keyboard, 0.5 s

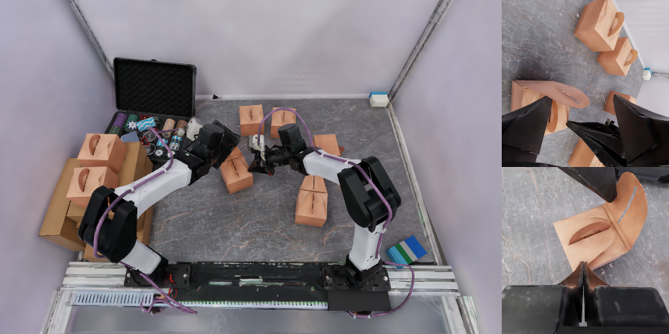R -22 851 479, -91 41 4, 3 -4 100, 0. L -89 790 533, 15 60 79, 62 -68 40, 84. Camera 952, -2 87 50, 100 2 0

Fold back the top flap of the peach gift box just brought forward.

L> a14 f33 w32 k1
